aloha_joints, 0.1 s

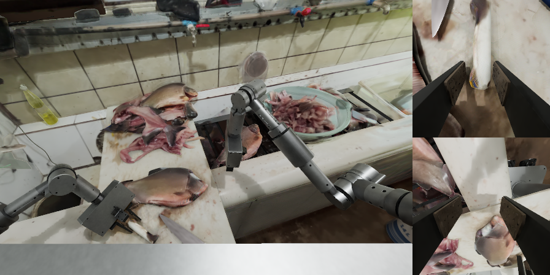R joints 143 -103 -102 -77 26 117 138, 482 -93 127, 0 0 -100, -100 5 0, 54. L joints 92 86 -64 -112 -49 83 78, 285 264 24, -18 -44 -88, -87 49 -6, 37. Torso joints 369. Base. Camera 86 0 716, 67 0 -75, 0 -100 0
[1.601, 1.502, -1.126, -1.961, -0.848, 1.451, 1.366, 0.47, 2.502, -1.798, -1.773, -1.348, 0.446, 2.037, 2.401, 0.69, 0.369, 0.000, 0.000, 0.000]

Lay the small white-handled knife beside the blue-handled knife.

[1.601, 1.502, -1.126, -1.961, -0.848, 1.451, 1.366, 0.56, 2.502, -1.798, -1.773, -1.348, 0.446, 2.037, 2.401, 0.70, 0.369, 0.000, 0.000, 0.000]
